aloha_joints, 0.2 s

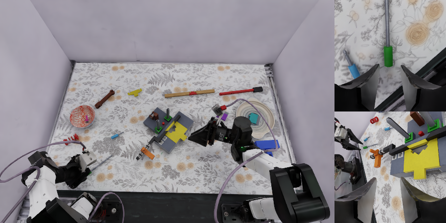R joints 12 89 30 41 -58 31, 285 -85 137, 32 93 -17, 62 -34 -71, 38. L joints 46 66 32 -58 28 96, 133 374 40, 32 -35 -88, -75 -66 -1, 35. Camera -5 10 909, 46 2 -89, 2 -100 0
[0.803, 1.153, 0.559, -1.020, 0.484, 1.674, 0.37, 0.214, 1.557, 0.519, 0.714, -1.004, 0.538, 0.41]

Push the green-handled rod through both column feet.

[0.757, 1.164, 0.533, -0.952, 0.486, 1.605, 0.39, 0.214, 1.557, 0.519, 0.714, -1.004, 0.538, 0.40]
